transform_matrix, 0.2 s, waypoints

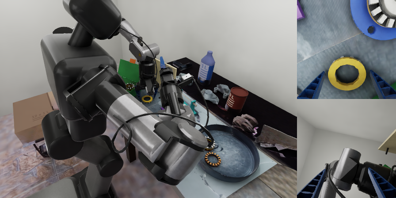R 344 -50 272, 41 87 29, 30 17 -94, 75. L 326 58 18, -3 -8 -100, -94 34 0, 78. Camera -111 -650 659, 42 67 -62, 84 -54 0
right matrix: 0.863 0.297 0.408 0.344 -0.469 0.170 0.867 -0.050 0.188 -0.940 0.286 0.272; gripper: 0.075
left matrix: -0.336 -0.941 -0.033 0.326 -0.938 0.338 -0.078 0.058 0.085 0.005 -0.996 0.018; gripper: 0.078

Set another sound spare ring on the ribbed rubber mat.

right matrix: 0.864 0.297 0.407 0.344 -0.467 0.171 0.868 -0.050 0.188 -0.940 0.286 0.272; gripper: 0.076
left matrix: -0.334 -0.942 -0.034 0.324 -0.939 0.336 -0.079 0.064 0.086 0.005 -0.996 0.052
